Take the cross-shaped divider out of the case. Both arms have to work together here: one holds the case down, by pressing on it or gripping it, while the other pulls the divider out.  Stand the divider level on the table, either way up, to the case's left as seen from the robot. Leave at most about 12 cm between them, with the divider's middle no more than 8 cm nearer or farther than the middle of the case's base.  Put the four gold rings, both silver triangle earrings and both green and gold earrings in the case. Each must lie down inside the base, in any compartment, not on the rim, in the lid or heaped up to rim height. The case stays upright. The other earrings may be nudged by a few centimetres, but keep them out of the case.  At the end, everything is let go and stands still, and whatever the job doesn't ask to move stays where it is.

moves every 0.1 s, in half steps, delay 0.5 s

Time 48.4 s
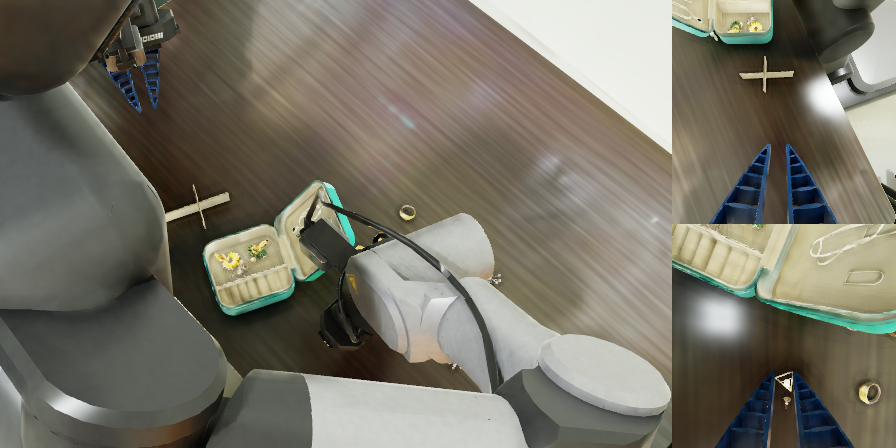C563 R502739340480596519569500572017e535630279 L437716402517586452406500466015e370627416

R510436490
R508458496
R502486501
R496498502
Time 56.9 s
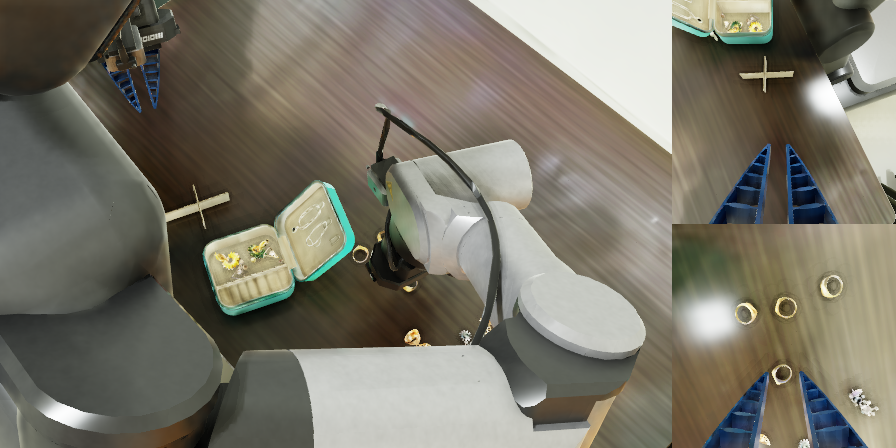C563 R520737353493599512587500549030e532631291 L437716402517586452406500466015e370627416

R501500498500500500490
R501500498500500500490
R501500498500500500491
R501500498500500500495
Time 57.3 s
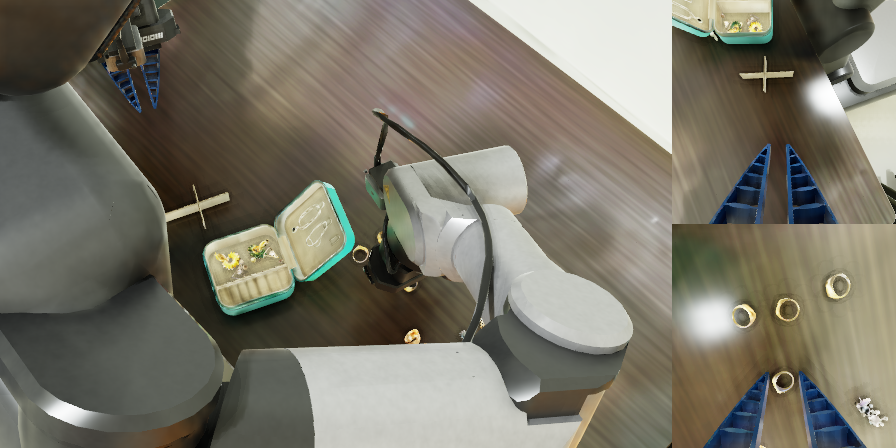C563 R519739353492599512587501549028e531633292 L437716402517586452406500466015e370627416

R500500500500500500495
R498488499500500500495
R500476497500500500505
R505452497
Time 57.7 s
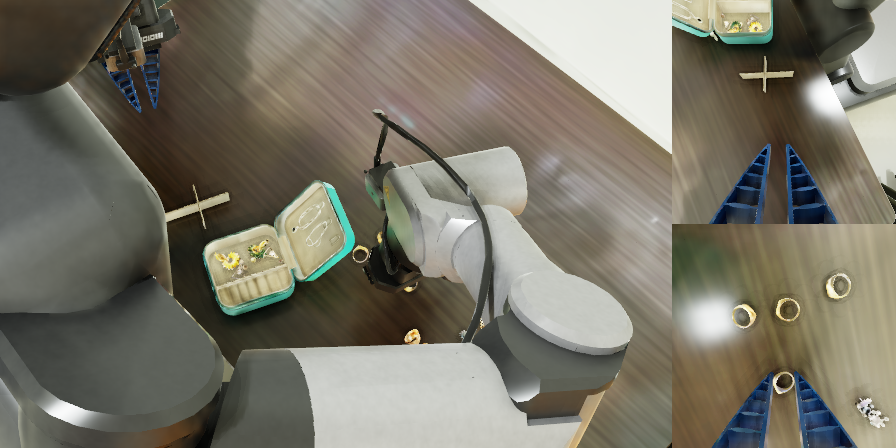C563 R520739353492599512587501549020e531633291 L437716402517586452406500466015e370627416

R505434497
R504454501
R503484503
hold
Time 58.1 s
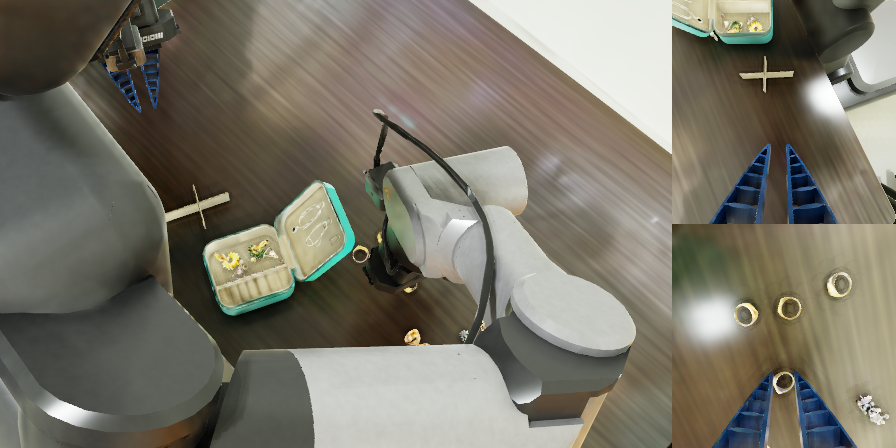C563 R519738353492599512587501549020e532632291 L437716402517586452406500466015e370627416

hold
R479498488498488499500
R457496473498476496500
R444496464498468496500
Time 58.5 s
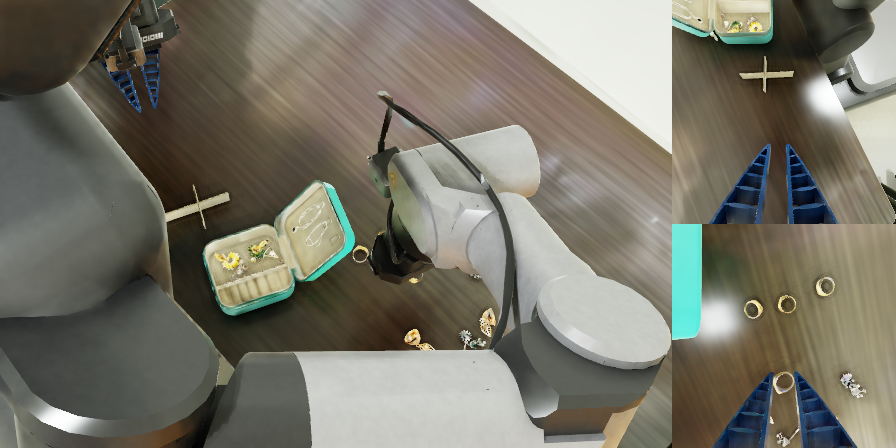C563 R520729352493599512587501549020e535626288 L437716402517586452406500466015e370627416

R442494460498466496500
R441494462498466496500
R441496462497466497500
R438496468497466497500e497514497
R436494474498464496500e493518505
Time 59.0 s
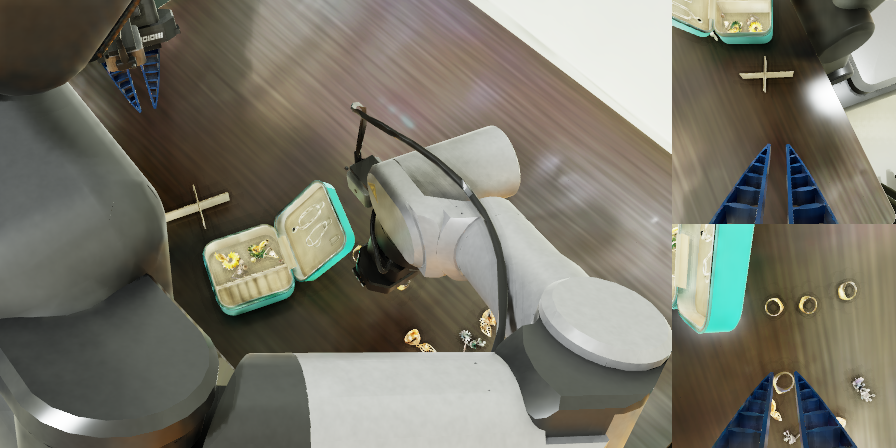C563 R515729349493599511581499558020e535626288 L437716402517586452406500466015e370627416

R430494484498462499500
R432496491498462499500
R435496507500462497500
R435498514498462496500
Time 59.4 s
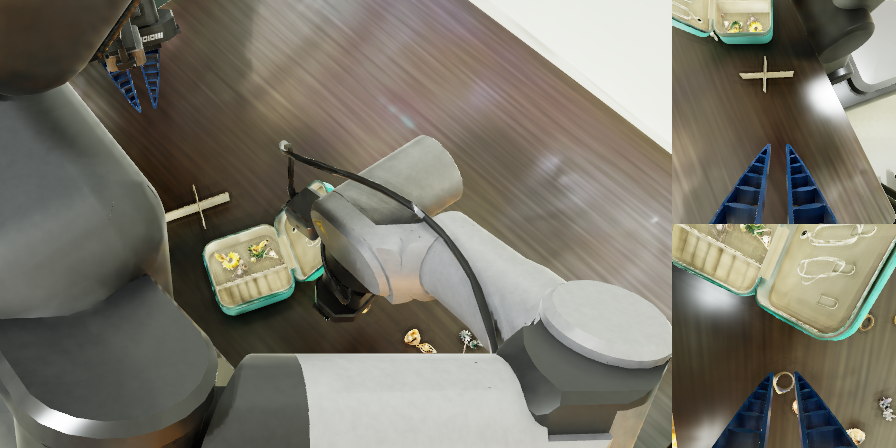C563 R503728341494600507564498576020e535626287 L437716402517586452406500466015e370627416

R436498528498462496500
R440498536498462496500
R445500543499466494500
R446500544499468494500
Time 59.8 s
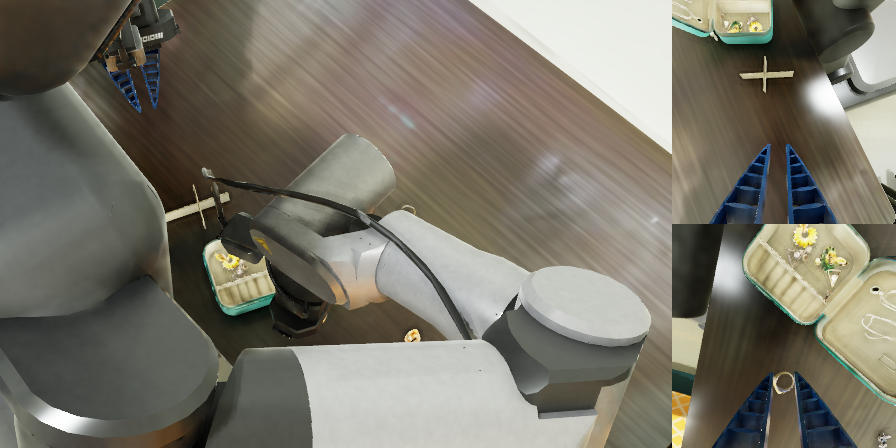C563 R490727338494600504542498591020e533629292 L437716402517586452406500466015e370627416

R446500544498466496500
R448500545500468497500
R472500528500482497500
R477504522500484497500
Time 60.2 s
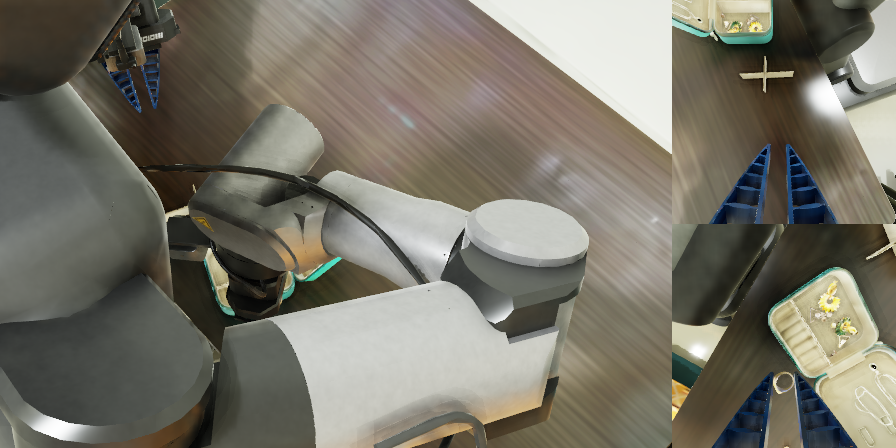C563 R477726343496600502516499599020e526631305 L437716402517586452406500466015e370627416

R473510527500480497500
R470510524500482497500e465496533
R486516514498492499500e478500518
R498522506
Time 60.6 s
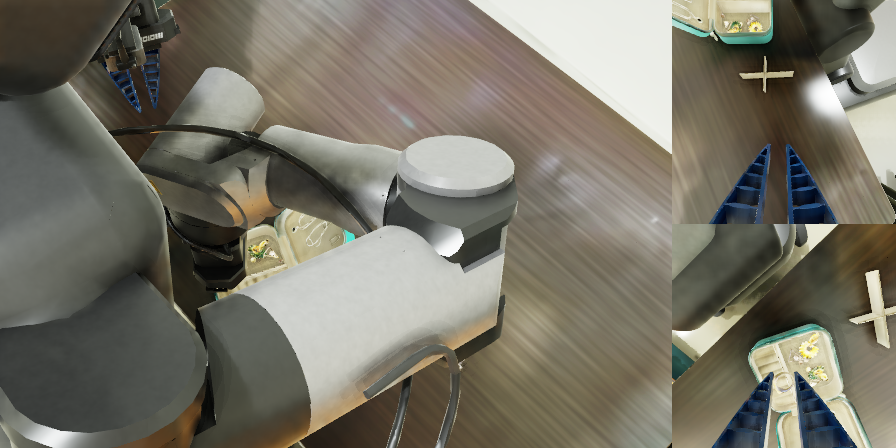C563 R466726351498600500493500600020e517632318 L437716402517586452406500466015e370627416

R503524500
R498520499
R499516502
R499514502
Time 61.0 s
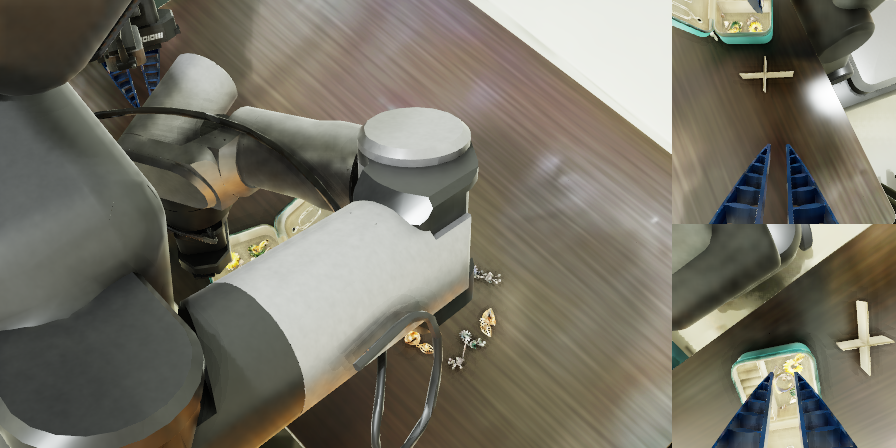C563 R461728356500600500481500598020e511632323 L437716402517586452406500466015e370627416

R499512502
R500514500e498520490
R499510502e499520489
R497506500500502500514
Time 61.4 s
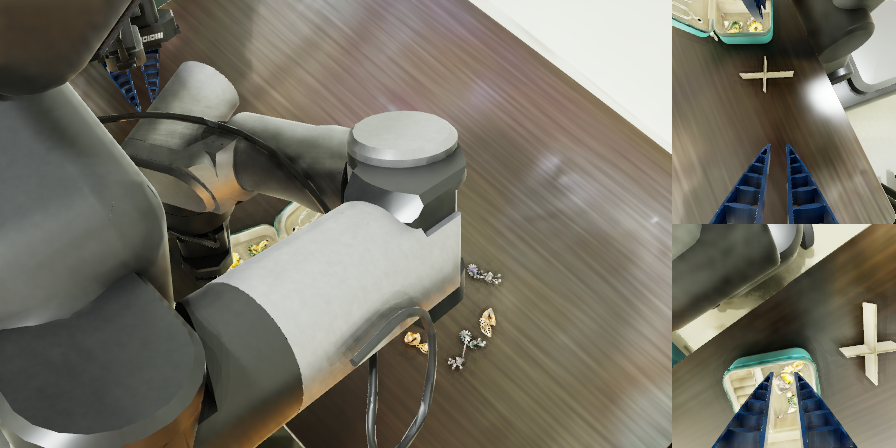C563 R461732356500600499481501598020e510634323 L437716402517586452406500466015e370627416

R500502503502502501505
hold
hold
hold
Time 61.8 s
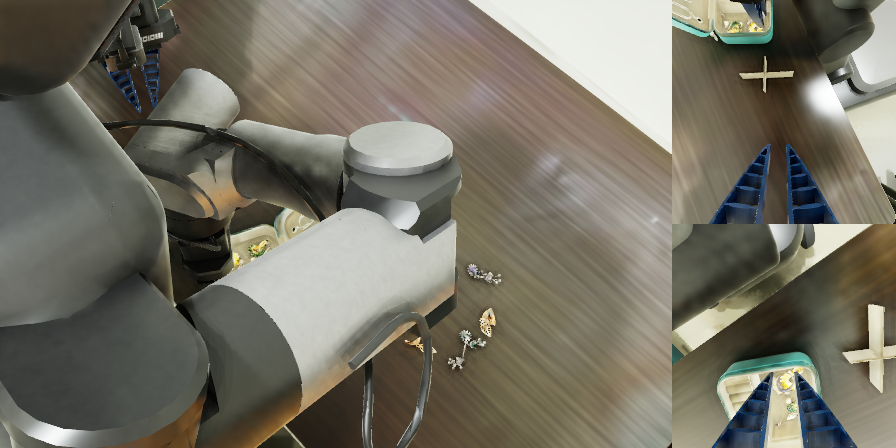C563 R461734356500600499480501598020e509636323 L437716402517586452406500466015e370627416

hold
hold
R498474499
R500448500
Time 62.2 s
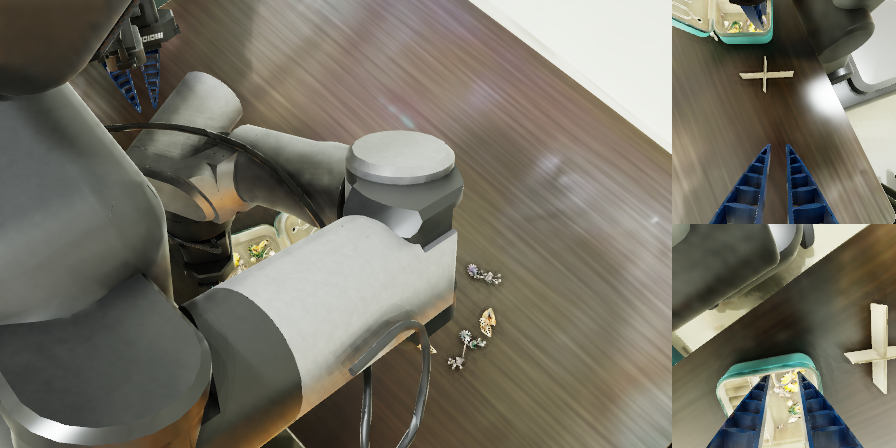C563 R461735356500600499481501598026e509637322 L437716402517586452406500466015e370627416

R514446496501510498500
R526454487501522498500
R535466479502530501500
R537474476503536503500e542466477
R540476473503538500500e539464478
R544476474501534498500
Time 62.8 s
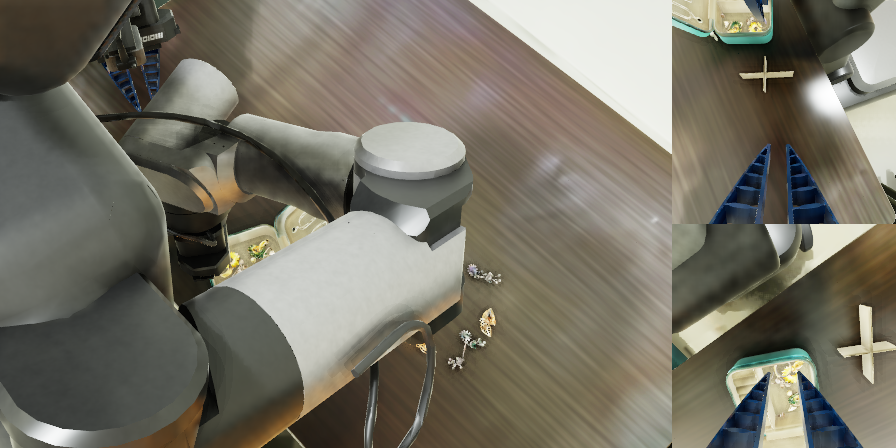C563 R461729356499600500483500599025e511635321 L437716402517586452406500466015e370627416

R543476473502536501500
R541476474502538501500
R539478475502536501500e532468467
R539478478503536500500e531464468
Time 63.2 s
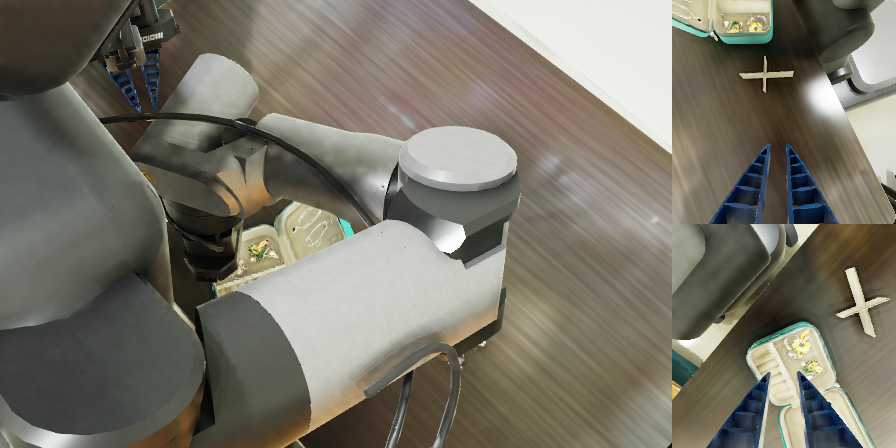C563 R467722352498600502508498600025e519630317 L437716402517586452406500466015e370627416

R542480480503536500500
R541484484502538501500
R539488490502538501500
R536490493502538501500e516480474
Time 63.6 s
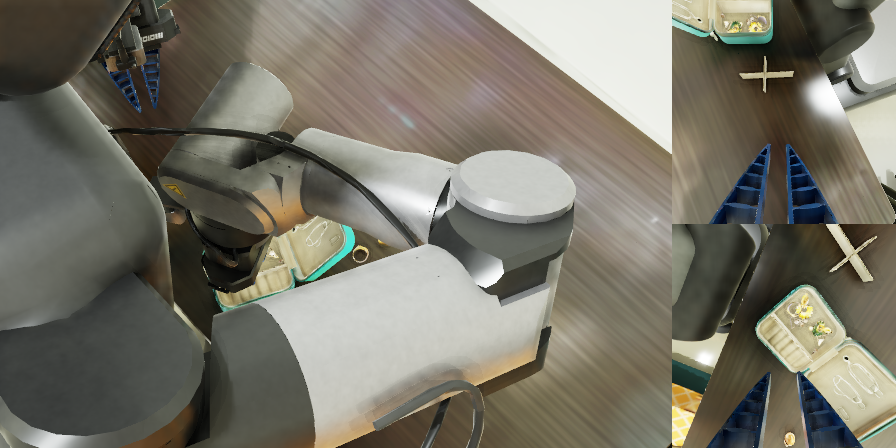C563 R475717346498600503534498594025e526626310 L437716402517586452406500466015e370627416

R537494499502538501500e514480480
R539496503503536500500
R538500510503538500500
R536504516502538501500
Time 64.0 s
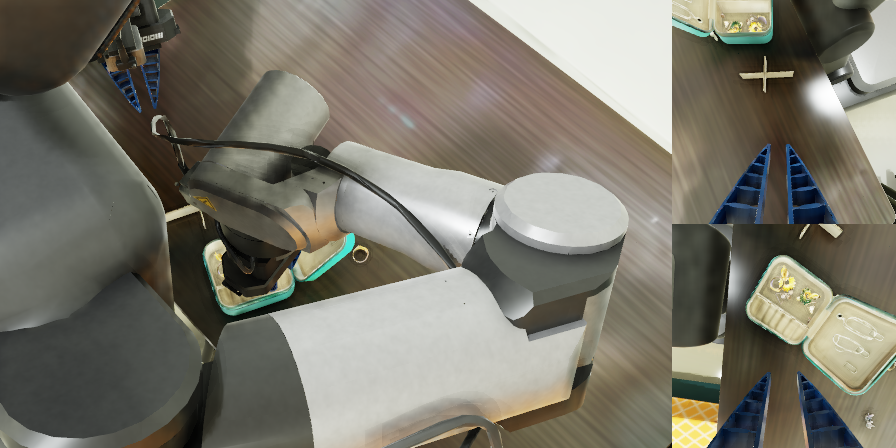C563 R483714343498600506559496581025e531621303 L437716402517586452406500466015e370627416

R534508522502538501500
R534510525502538501500
R533512529502538501506
R532516534503540503506
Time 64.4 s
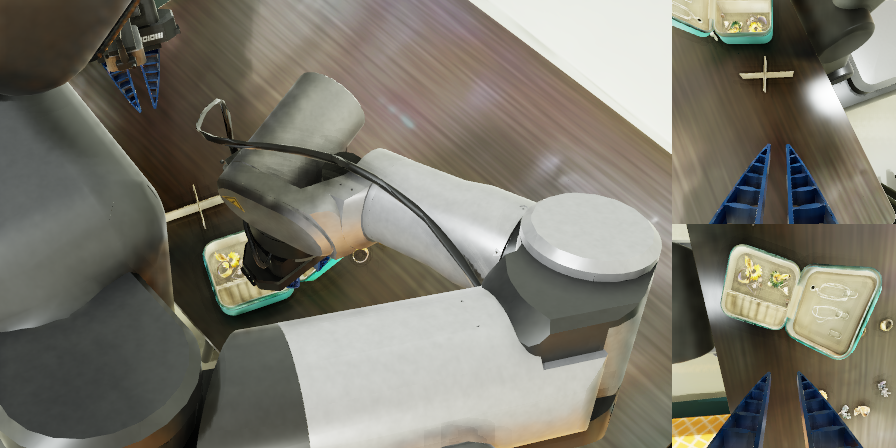C563 R490712343499600508579496561025e534619298 L437716402517586452406500466015e370627416

R529518537503538503500
R531518538502538501500
R530518540502538501500
R531518538502538501500
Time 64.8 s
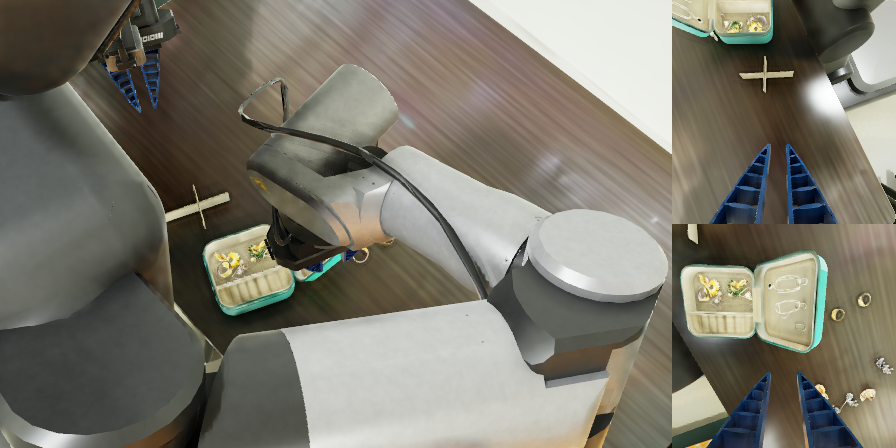C563 R497714348501600509593495537026e534620296 L437716402517586452406500466015e370627416

R531518538503538503500
R531518538503538503500
R531518538502538501500
R528518538502540501500
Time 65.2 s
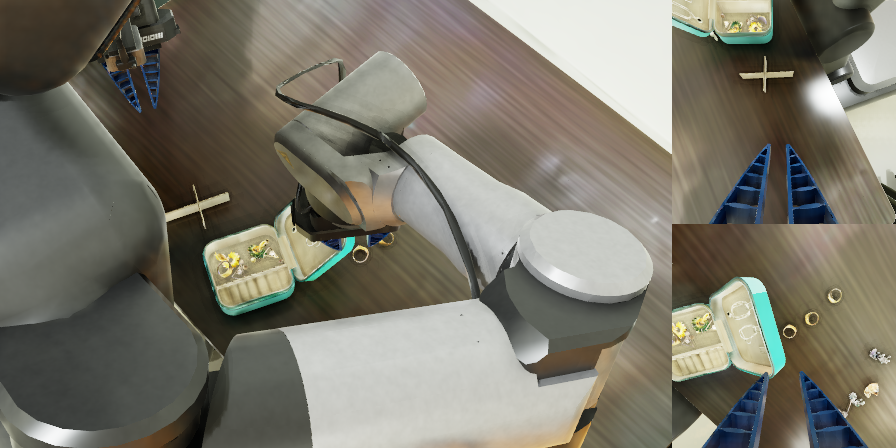C563 R503717356503599511599496510030e533623298 L437716402517586452406500466015e370627416

R529518537502538501500
R528518536503538503500
R526520531503538503500
R521520525502536501500
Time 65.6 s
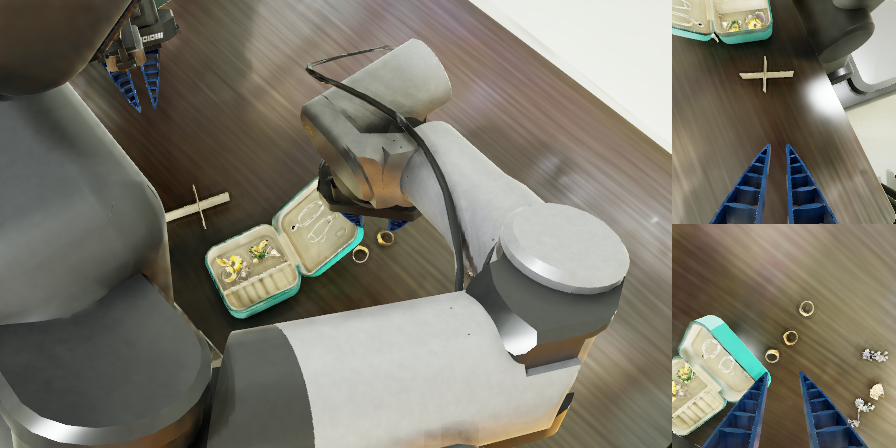C563 R509720363504599512599497485030e531626301 L437716402517586452406500466015e370627416

R513512516500522500500e484526507
R508514509500508500500e485526503
R505518507
R506518505
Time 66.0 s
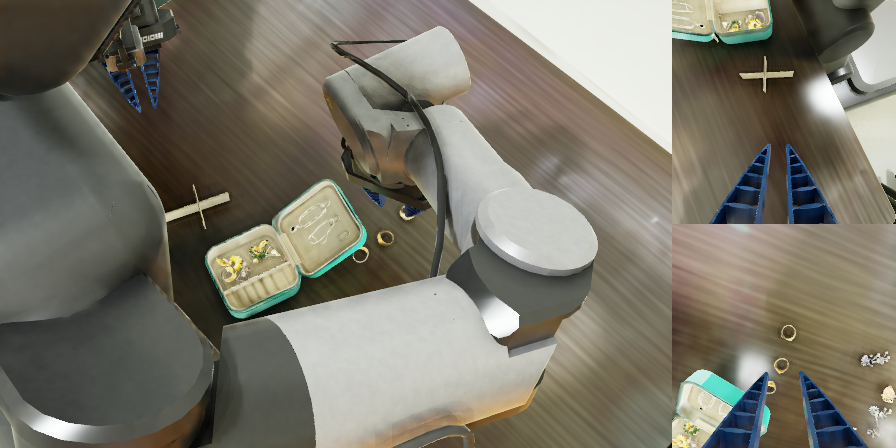C563 R515724372507599512589499455030e526630306 L437716402517586452406500466015e370627416

R505514507500502500500
R505512504
R506512505
R507512504500502500500e487518500
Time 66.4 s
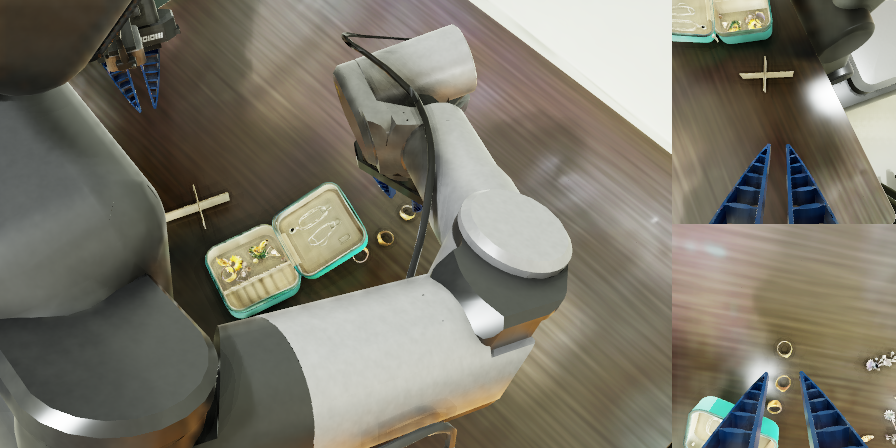C563 R518727375508599512582500443030e523634308 L437716402517586452406500466015e370627416

R506512502e487520500
R500510500
hold
hold
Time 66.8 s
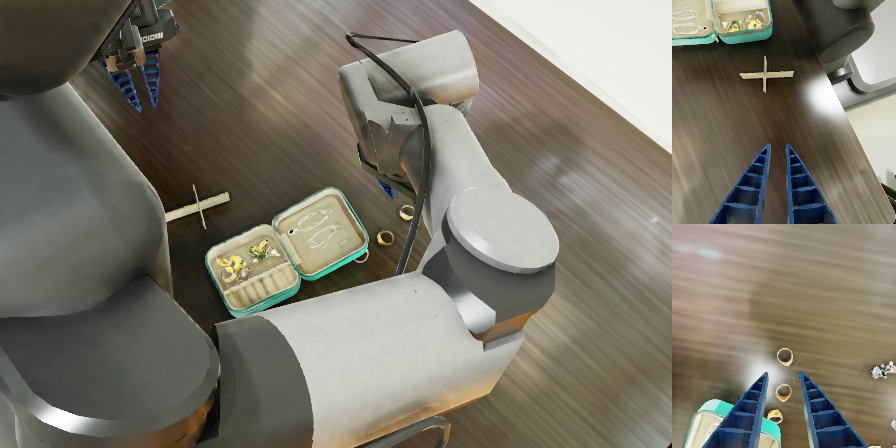C563 R519730376508599512582500443030e521636309 L437716402517586452406500466015e370627416

hold
hold
R506514502
R509528508
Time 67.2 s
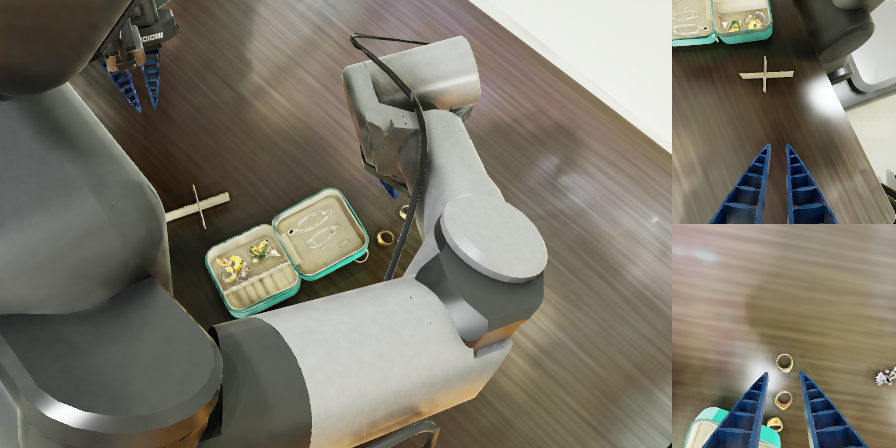C563 R519732377508599512581500442030e519639310 L437716402517586452406500466015e370627416

R508532506
R503532503
R500524500
R498514499
R498506499499500502495
R500504497499500502495
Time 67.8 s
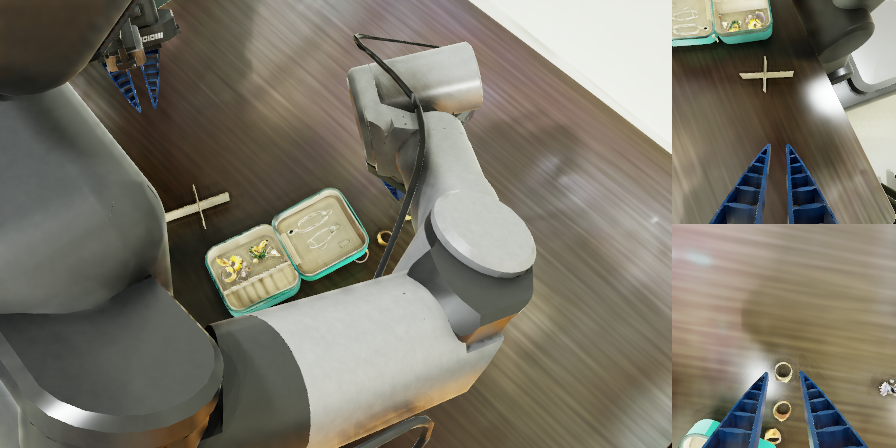C563 R520734378508599512582500442030e518639311 L437716402517586452406500466015e370627416

R500502500500502500490
R499500502500500500490
R500500500500500500490
R500500500500500500491
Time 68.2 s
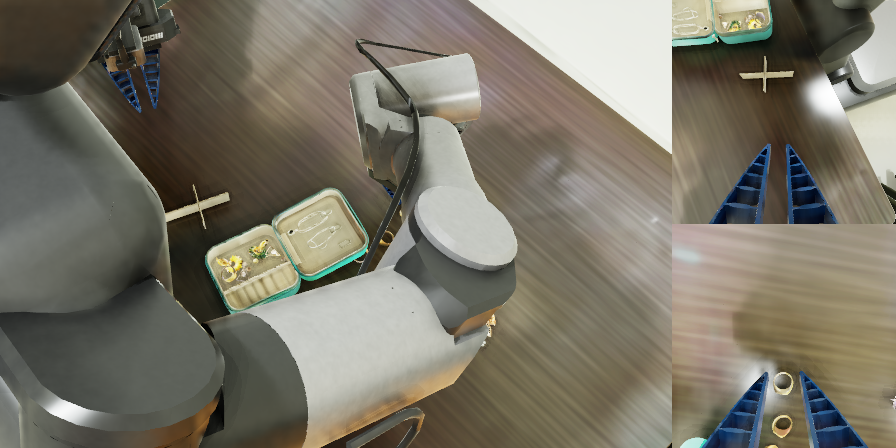C563 R521739379508599512581500442030e515641313 L437716402517586452406500466015e370627416

R500500500500500500495
R500500500500500500495
R498488499500500500495
R498476496500500500505
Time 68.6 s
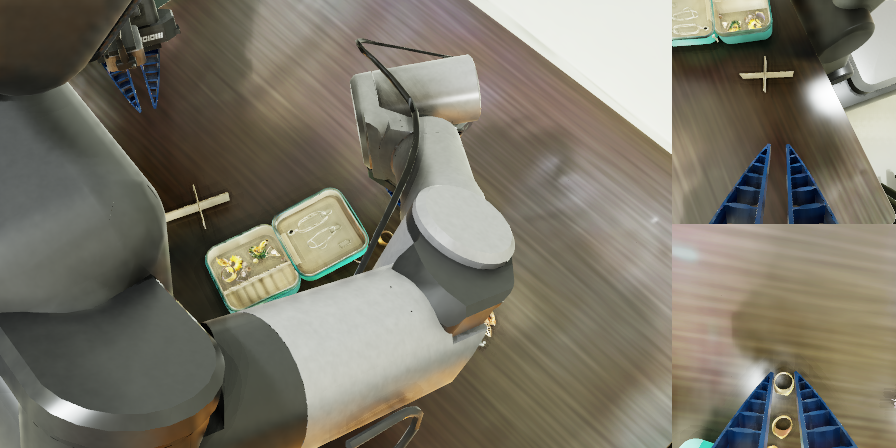C563 R521739379508599511581500442020e515641313 L437716402517586452406500466015e370627416

R498452496
R497436495
R499456502e514494486
R500484503e501506493
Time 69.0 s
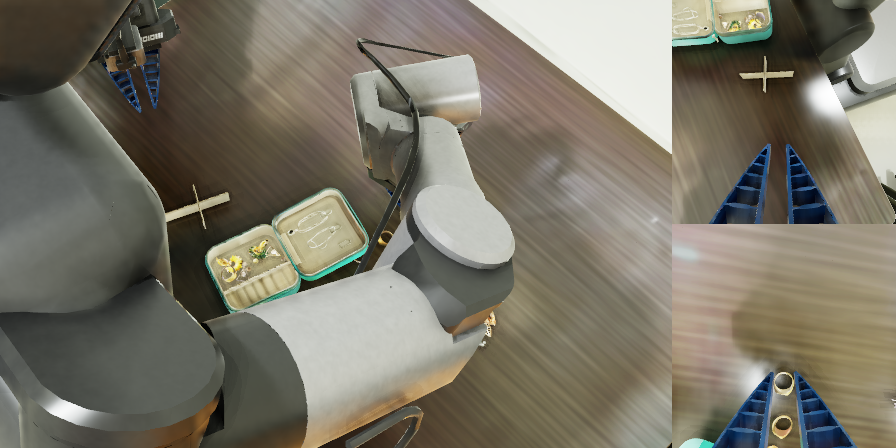C563 R521739378508599511581500442020e515641312 L437716402517586452406500466015e370627416

R496500499
hold
hold
hold
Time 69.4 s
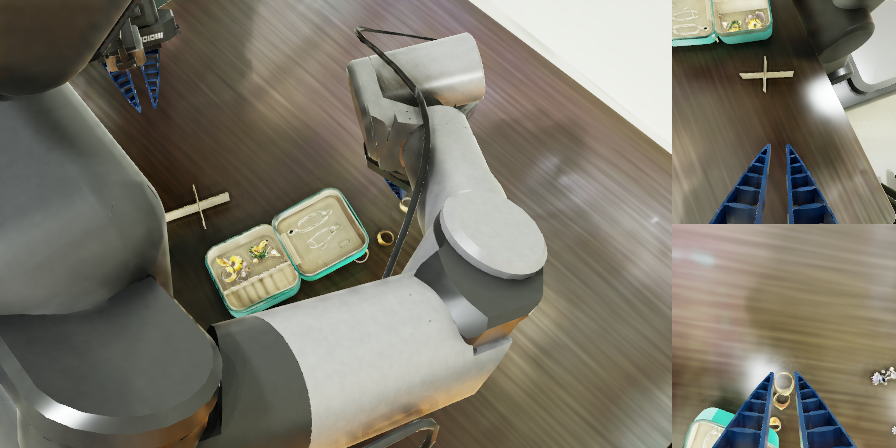C563 R520730377508599511581500442020e520638310 L437716402517586452406500466015e370627416

R478494495497486500500
R458486489497474500500
R446484484497468500500
R447486483496466499500
R444488483494464501500
R443488484494464501500
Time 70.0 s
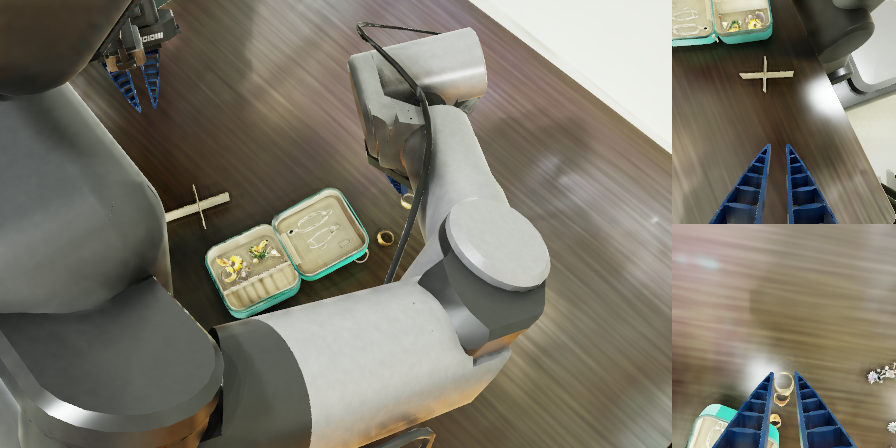C563 R520729377508599511581500442020e520639309 L437716402517586452406500466015e370627416

R444492483496466499500
R443494484496466499500e502478517
R444498483494464501500e501476521
R447496485496462499500
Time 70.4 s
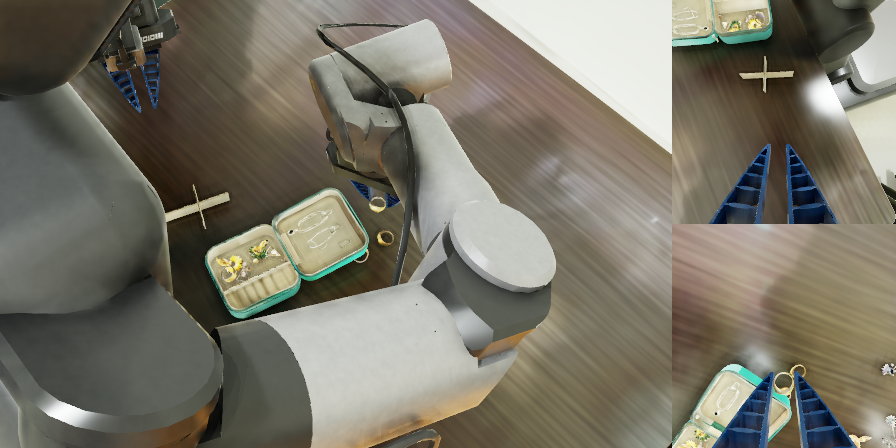C563 R509726374505599510593499464020e521638308 L437716402517586452406500466015e370627416

R445500486496466499500
R443502484494466501500
R443506482494464501500e487484525
R443506482494464501500e486482530
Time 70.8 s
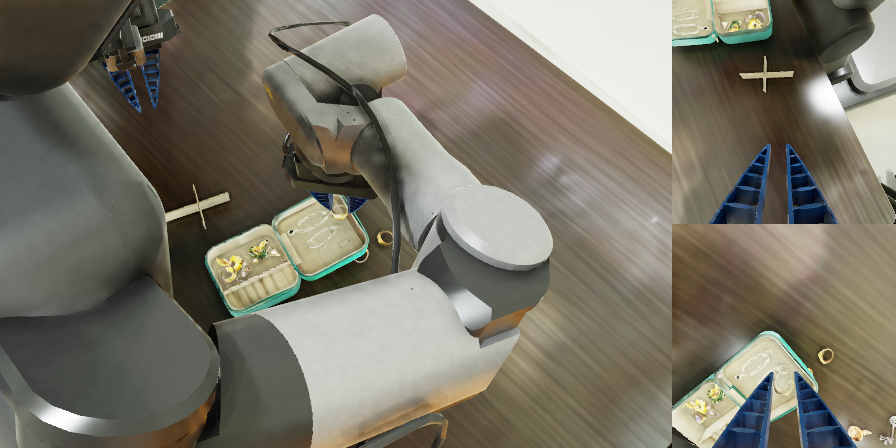C563 R497725371502600507599499488020e520636310 L437716402517586452406500466015e370627416

R447506485496464499500
R445506486497466500500
R468504489497480500500
R474510491497484500500e486488520
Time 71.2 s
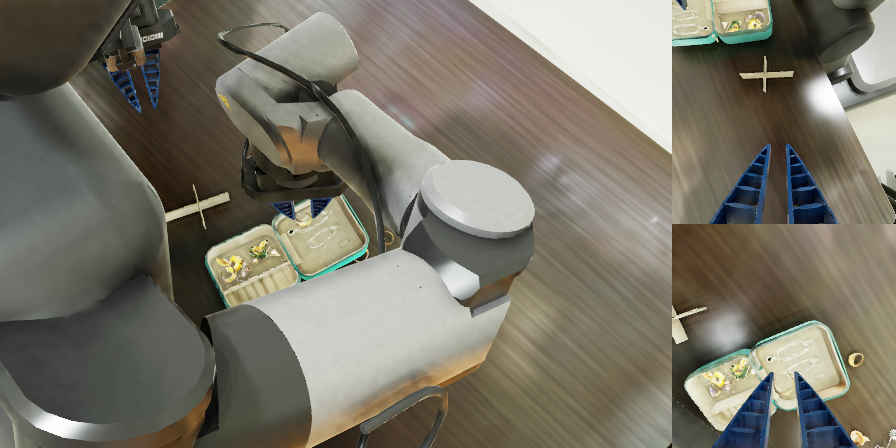C563 R487725368501600505599499511020e519635314 L437716402517586452406500466015e370627416

R474516491498480499500e482488522
R478514492498482499500
R493518496498494499500
R500522500
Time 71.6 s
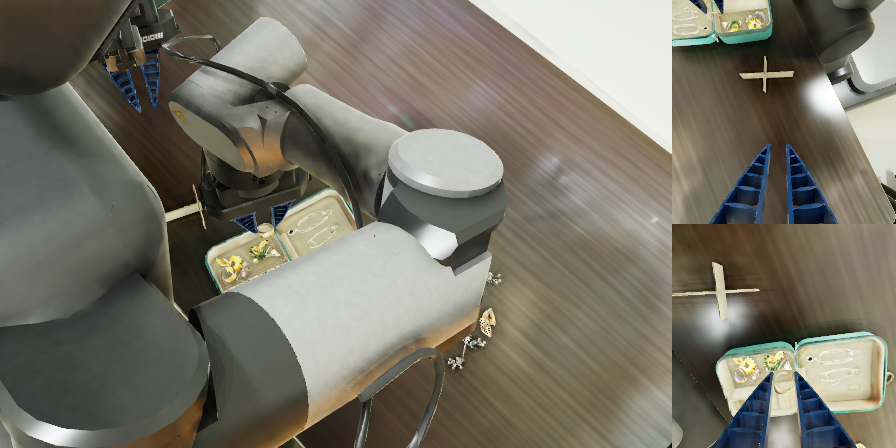C563 R474726365499600501593500537020e515633319 L437716402517586452406500466015e370627416

R501522498
R501518498
R501516498
R501514498
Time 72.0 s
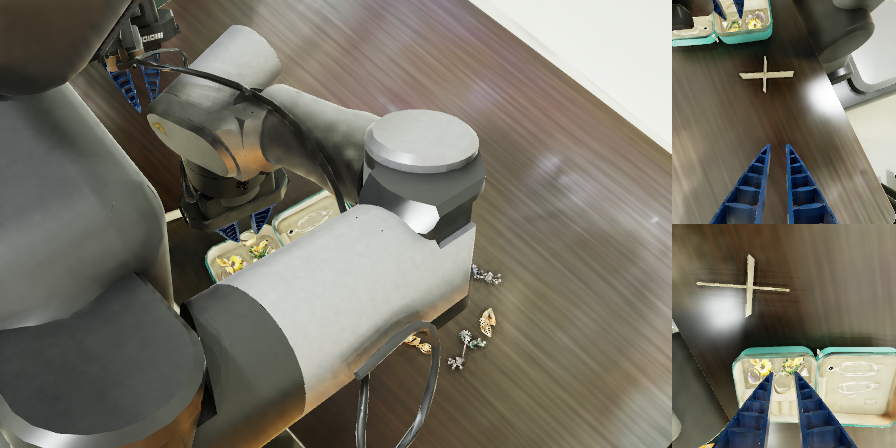C563 R469728363499600500588501547020e512632322 L437716402517586452406500466015e370627416

R501514498
R503514500
R503510500
R502506501500500500514
